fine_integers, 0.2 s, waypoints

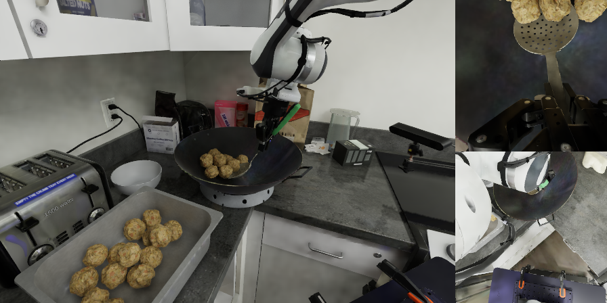R 582 -33 175, 5 19 -98, 41 -90 -15, 17. Camera 47 362 492, 80 -39 -46, -44 -90 1
58248,-3338,17501,-28961,-6149,-1345,1698

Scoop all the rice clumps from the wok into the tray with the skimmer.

58800,-3051,16164,-28217,-5966,-1900,0
